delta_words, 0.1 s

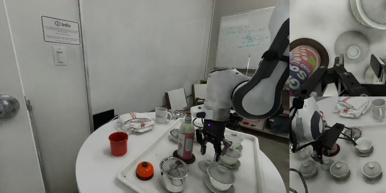R 266 370 482, 1 100 1, 59 0 -81, 46. Camera 435, 0 26 97, 100 -2 0

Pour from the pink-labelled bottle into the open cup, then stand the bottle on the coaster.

R right 2 down 12 away 5 tipaway 0 open 1
